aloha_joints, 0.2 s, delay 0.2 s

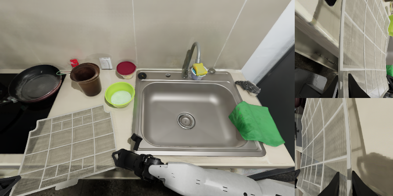R joints -21 -30 76 114 -106 5 -36, 324 190 52, 36 74 -56, -3 -59 -80, 17. L joints 20 106 -95 -104 137 2 44, 227 562 57, 68 -44 -58, 35 -50 79, 13. Torso joints -96. Base. Head 0 54. Camera 160 60 712, 58 -1 -81, 0 -100 1
[0.356, 1.852, -1.652, -1.807, 2.385, 0.031, 0.763, 0.15, -0.372, -0.515, 1.329, 1.998, -1.851, 0.079, -0.635, 0.18, -0.096, 0.000, 0.000, 0.000, 0.000, 0.943]

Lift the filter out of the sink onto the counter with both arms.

[0.355, 1.824, -1.658, -1.775, 2.382, 0.010, 0.764, 0.08, -0.349, -0.506, 1.323, 1.966, -1.836, 0.057, -0.598, 0.13, -0.096, 0.000, 0.000, 0.000, 0.000, 0.943]
